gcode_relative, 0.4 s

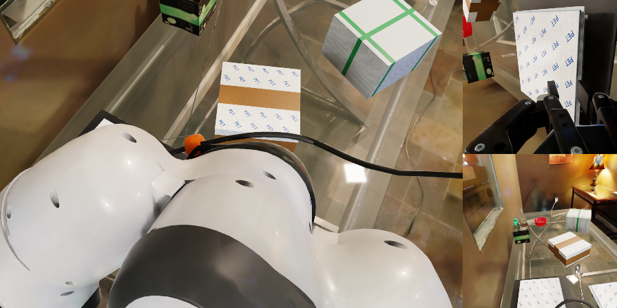R 387 452 83, 73 -41 -55, -45 31 -84, 27. Camera 151 201 801, 45 -6 -89, -3 -100 6

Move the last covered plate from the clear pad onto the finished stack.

G91 G1 X4.3 Y1.3 Z-10.6 A0.1 B0.2 C-0.2 S27.9
